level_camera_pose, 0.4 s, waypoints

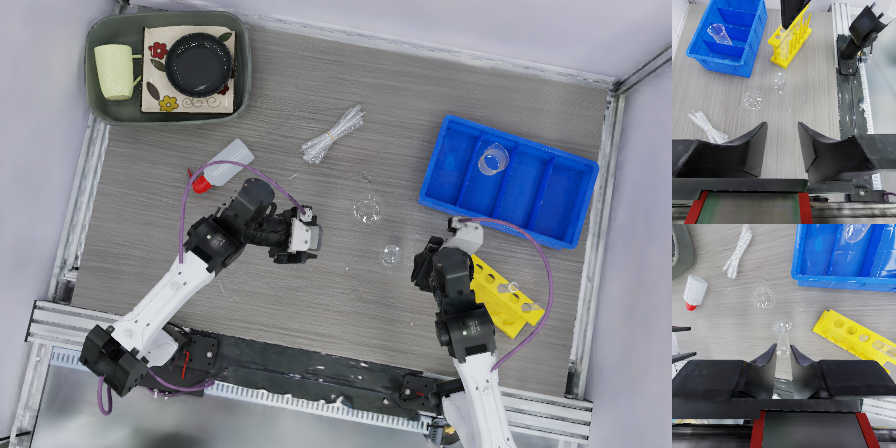R 179 1306 92, -9 76 64, 95 27 -18, 20. L -32 1303 125, 87 49 -11, -11 -2 -99, 48. Camera 1526, 1 99 12, 100 -1 0
R545827273491576564595527482020 L492826281587549489489498401048

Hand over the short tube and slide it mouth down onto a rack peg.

R563831268511578562598501482000
